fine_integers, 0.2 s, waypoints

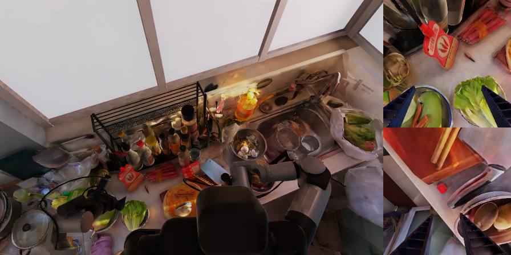R 219 -214 96, -8 -22 -97, 99 -11 -5, 40. L 237 417 202, 51 -20 -84, -40 -92 -2, 103. Camera 40 55 1202, 46 -1 -89, -5 -100 -2
21884,-21397,9587,22388,20177,-3098,4037,23724,41724,20200,28598,-6074,8588,10340

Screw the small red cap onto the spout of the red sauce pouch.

21295,-21165,8187,22067,20412,-3349,3970,23724,41724,20200,28598,-6074,8588,10340
